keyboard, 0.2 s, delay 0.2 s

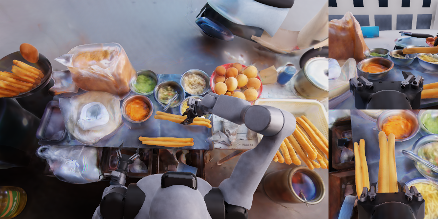R 112 1084 455, -42 90 9, 22 0 98, 53. L -193 1086 303, 19 24 95, 98 0 -20, 90. Camera 1264, 0 90 44, 100 0 0

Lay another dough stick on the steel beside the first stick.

R> a29 r3 s8 i1 q3 j2 x4
